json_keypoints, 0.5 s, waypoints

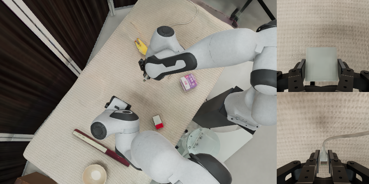R 471 -92 86, -2 35 -94, -100 -2 1, 13. L 475 113 87, 4 -42 -91, -100 -8 -1, 47. Camera 329 187 1279, 11 -15 -98, -82 -58 0
{"right": {"points": [473.2, -133.9, 198.6, 487.5, -91.7, 85.9, 454.2, -92.5, 86.3]}, "left": {"points": [470.0, 163.3, 195.8, 441.5, 109.7, 86.9, 508.4, 115.4, 87.3]}}

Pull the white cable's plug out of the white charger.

{"right": {"points": [476.1, -133.7, 151.0, 485.0, -91.4, 38.6, 464.8, -91.9, 38.6]}, "left": {"points": [484.1, 245.2, 178.0, 473.6, 193.6, 69.3, 500.7, 195.2, 69.3]}}
